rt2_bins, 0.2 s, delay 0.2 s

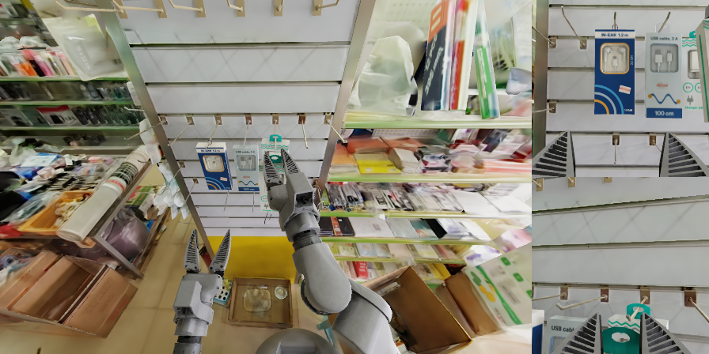R 630 166 1597, 96 25 16, 24 -97 2, 39. L 503 355 1394, 99 1 12, 1 -100 -1, 94. Camera 196 177 1901, 75 3 -66, 2 -100 -1

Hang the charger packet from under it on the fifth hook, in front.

0 133 127 140 129 130 123 183 128 128 128 128 128 128 52
